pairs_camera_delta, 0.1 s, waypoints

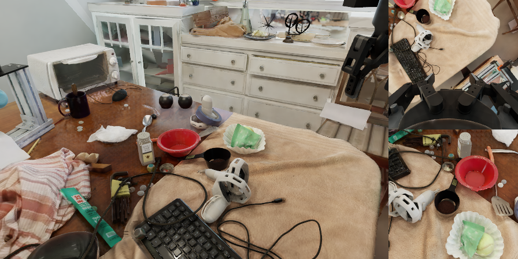R 321 -70 452, 0 84 54, 96 -15 24, 84. Camera 518, -1 -86 -52

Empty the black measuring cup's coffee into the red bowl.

position x=-31 y=-3 z=+30 rotation rx=+1.0 ry=+10.0 rz=+3.2 grip=-42
